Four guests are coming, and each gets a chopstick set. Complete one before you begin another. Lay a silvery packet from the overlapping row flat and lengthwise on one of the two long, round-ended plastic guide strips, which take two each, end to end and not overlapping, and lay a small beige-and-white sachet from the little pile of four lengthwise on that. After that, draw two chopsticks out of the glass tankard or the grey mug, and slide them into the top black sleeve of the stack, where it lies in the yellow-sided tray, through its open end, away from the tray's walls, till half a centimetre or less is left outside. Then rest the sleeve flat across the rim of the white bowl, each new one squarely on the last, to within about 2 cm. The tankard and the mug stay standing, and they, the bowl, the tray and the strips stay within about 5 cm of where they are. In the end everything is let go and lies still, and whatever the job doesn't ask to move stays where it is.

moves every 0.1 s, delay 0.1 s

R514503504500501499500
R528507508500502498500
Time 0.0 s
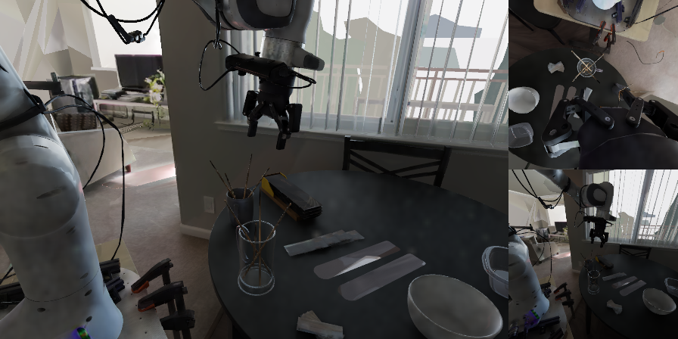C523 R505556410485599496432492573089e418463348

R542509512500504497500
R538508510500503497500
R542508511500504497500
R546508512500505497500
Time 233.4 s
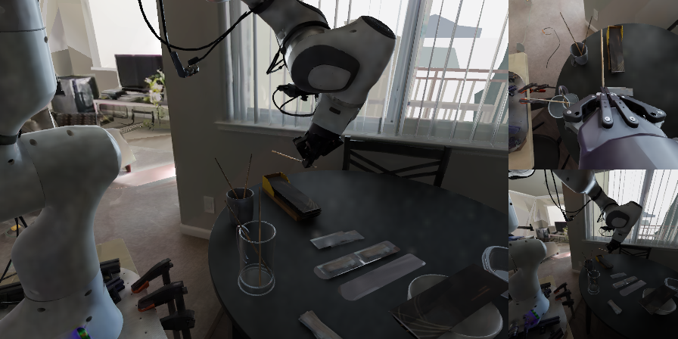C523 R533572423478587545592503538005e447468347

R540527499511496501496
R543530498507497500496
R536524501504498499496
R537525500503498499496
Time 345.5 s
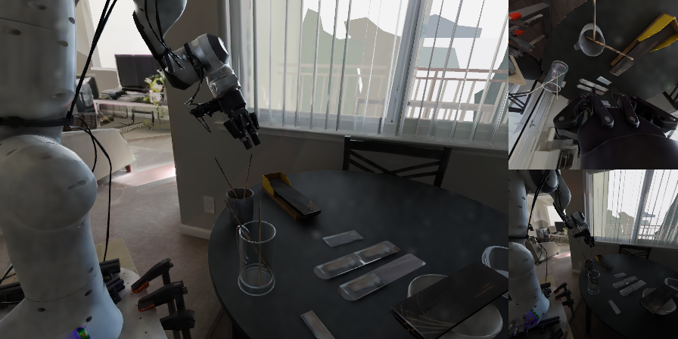C523 R499575467545584468554503584043e436472383

R490509522489472503500
R491509522489472503500
R491509523488473502500
R491510524488473502500
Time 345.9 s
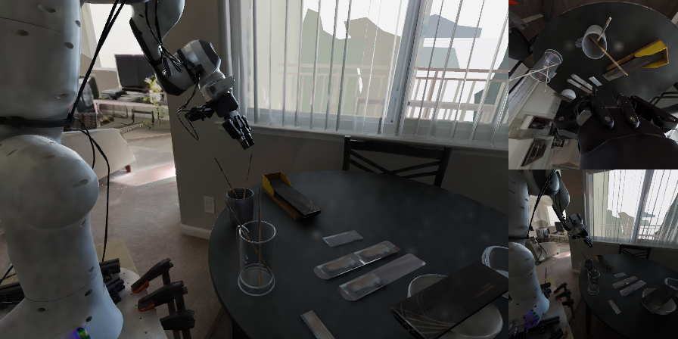C523 R496577473552581472531513594043e436473385

R491510524487473502500
R491511524487473502500
R492511524486474502500
R493513524486474502500
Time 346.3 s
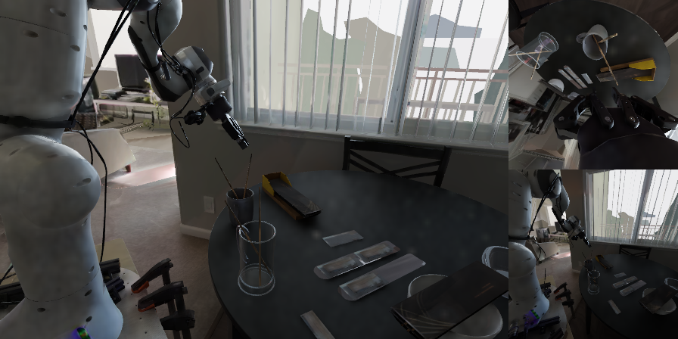C523 R493579479559577475507526596043e436475388

R493514523485475501500
R498521516486477501500
R503528510486479501500
R508530502490485502500
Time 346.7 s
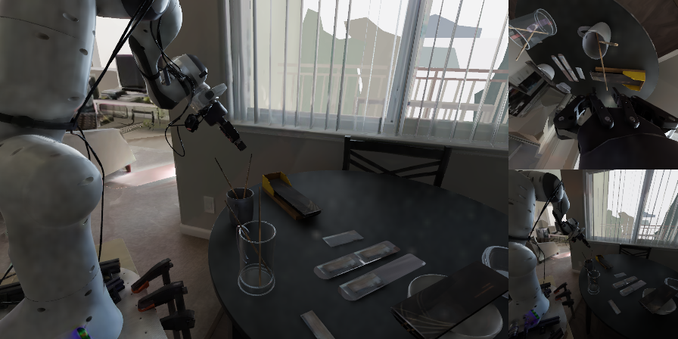C523 R492584484565573479486539591043e437478392

R510529498494490502500
R510525496497494502500
R509519494499495502500
R507516494500496502500
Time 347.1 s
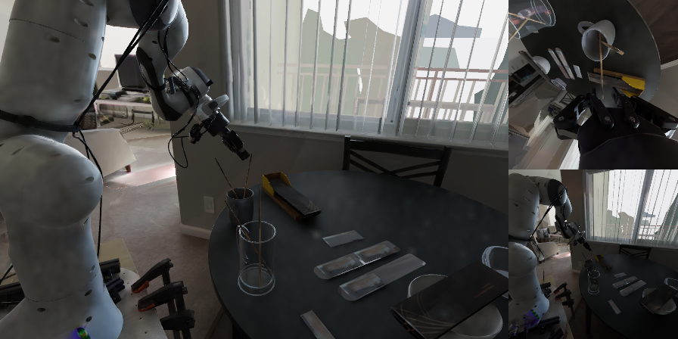C523 R494592484566572479479545587043e439481396

R506513493500497502500
R504511493500498502500
R503511494
R503511494
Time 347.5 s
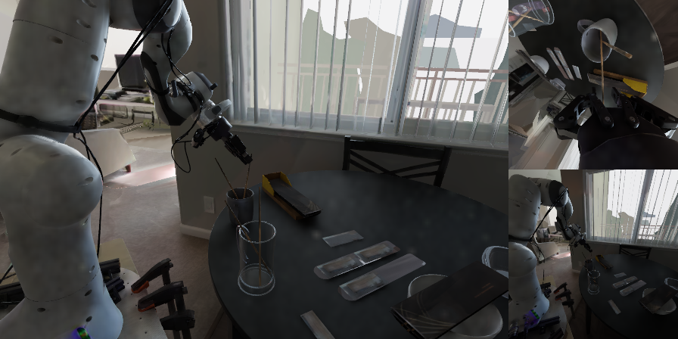C523 R496595483566572479478546586043e441482396

R503511494501498502500
R502509495
R501507496
R500505497
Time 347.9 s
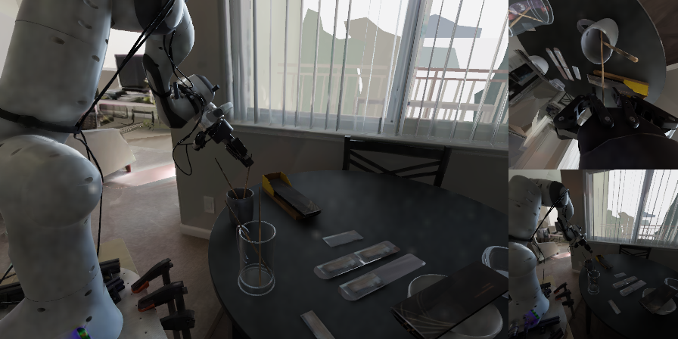C523 R497597482566572479477546586043e441483397

R499504497
R499504497
R499504497
R500503496
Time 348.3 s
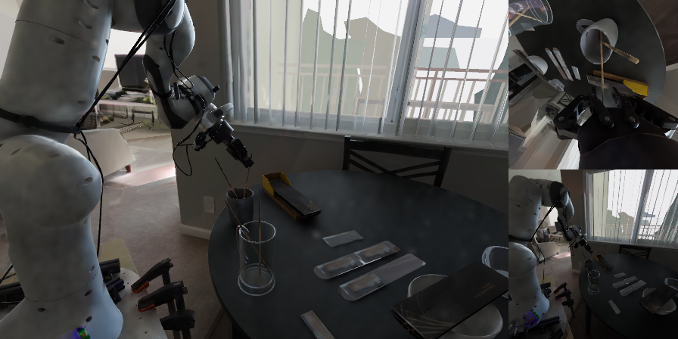C523 R497597482566572480477546586043e442483397

R499500497
R499498498
R498496499
R498496499
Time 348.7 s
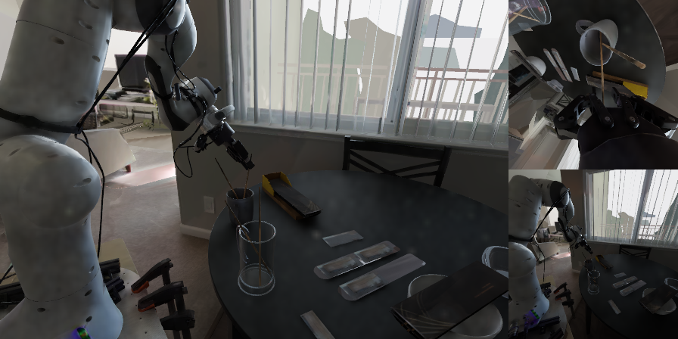C523 R498599482565573480476545586043e442482396

R499496499
R500498499
hold
hold
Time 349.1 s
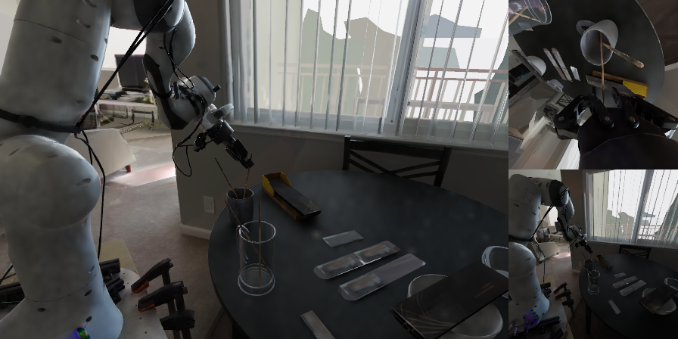C523 R497598481566573481475545586043e442482396

hold
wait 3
R500500500500500500460
R500500501500500500460
R500501500500500500461
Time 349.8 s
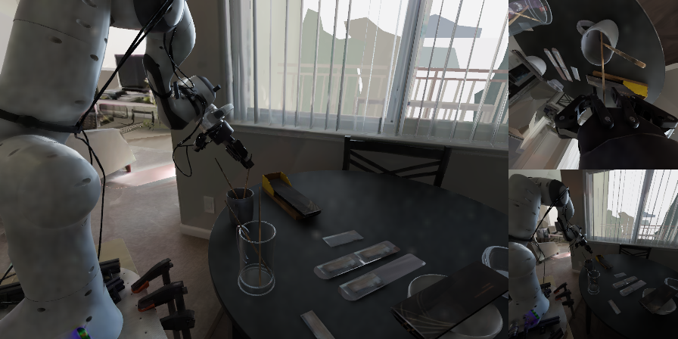C523 R497598481566573481475545586035e442482395

R500501500500500500471
R500500500500500500480
R500500500500500500489
R500500500500500500495
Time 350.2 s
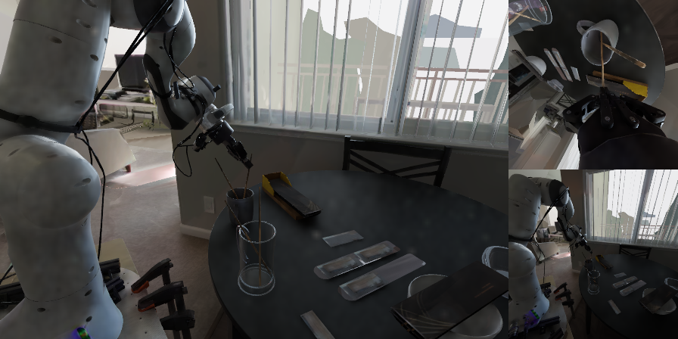C523 R497598481566573481475545586005e442482395

R500500500500500500495
R502488506500500500495
R504476512
R508455523
R510438530
R510427534
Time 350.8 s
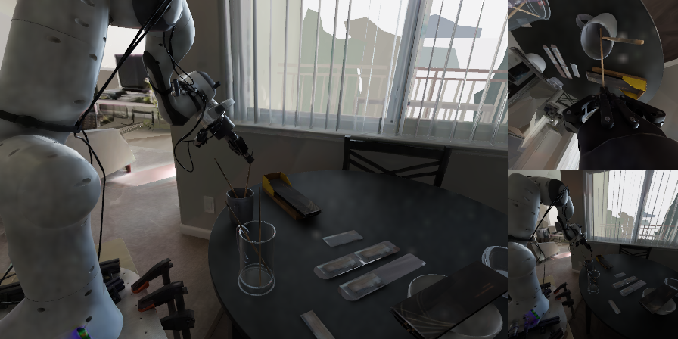C523 R499592485567572483476543587005e441481395

R510423535497500502495
R514431536501503504495
R519441536505505506495
R528465533508507508495
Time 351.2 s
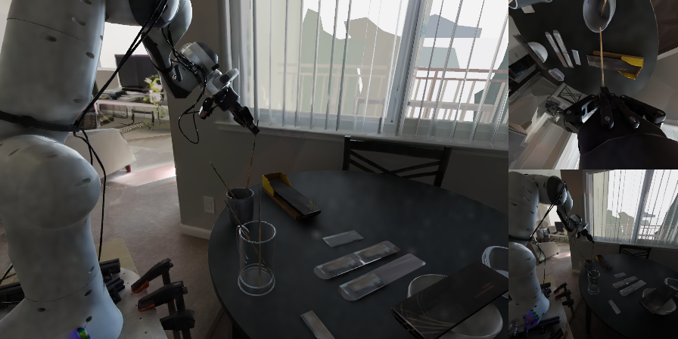C523 R503569495567572485477541588005e440480394

R535486530510509510495
R540504527510509511495
R543515527511509512495
R544519529513509512495
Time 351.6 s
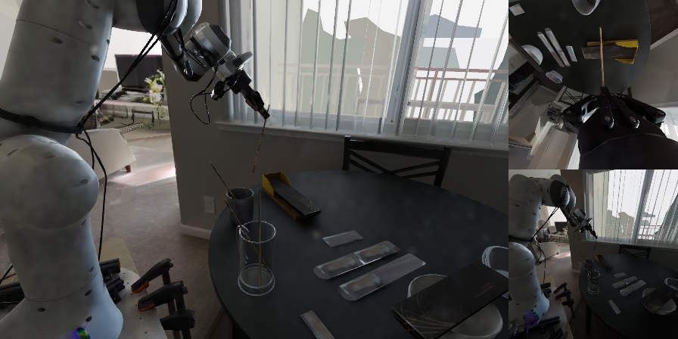C523 R513560502562577488483529594005e444483396

R542518529513509512495
R542520520514509512495
R541522511514510512495
R539524504514509512495
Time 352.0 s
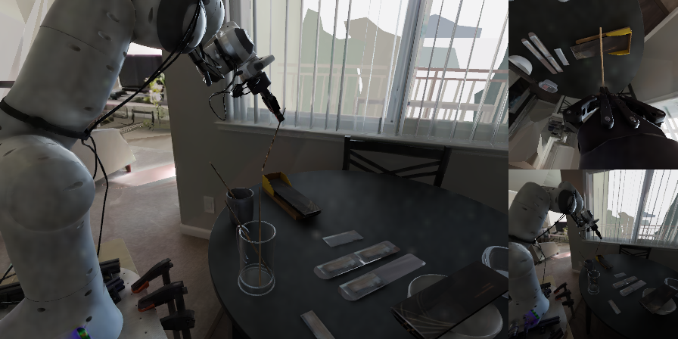C523 R526564507554584493490515598005e452489399

R536525494514510511495
R531526487514511511495
R526525482513511511495
R521526475513511512495
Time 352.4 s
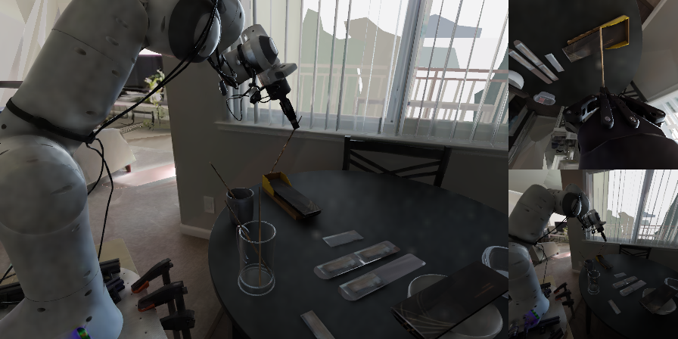C523 R539570504546589500499501600005e459492396

R517526471513511512495
R513525469513511512495e508490479
R510523465512512512495e506488477
R508521462512512512495
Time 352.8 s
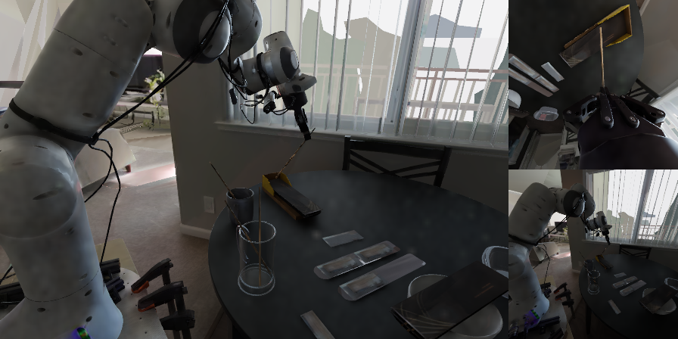C523 R548578496536593507510488599005e464492390

R508519460511512512495
R507519458510512512495
R506519458510511513495
R504518460510510512495
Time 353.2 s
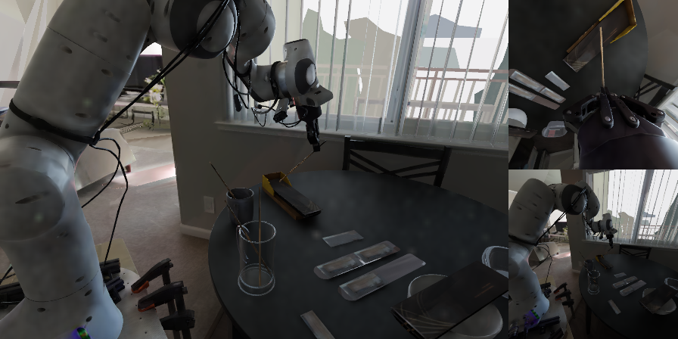C523 R554585484527595514525479595005e467490384

R504518460510510513495
R504518460510510513495
R503517461510509513495
R503517461510509513495
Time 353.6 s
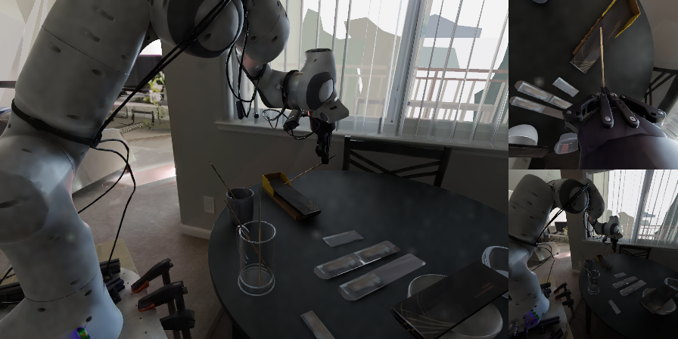C523 R559591472518596520539474588005e471489376

R503518461510509513495
R504518463509509513495e507500479
R505518464509509514495e509502480
R506519465509509514495
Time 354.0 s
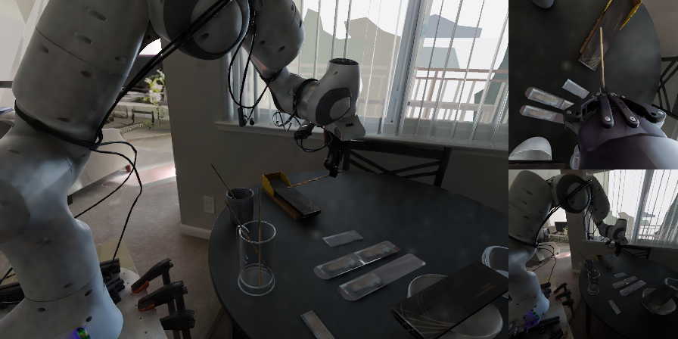C523 R562596458509596527553473581005e474489368

R506520467509509514495
R506522466509509515495
R506523467509509516495
R506522468509509516495
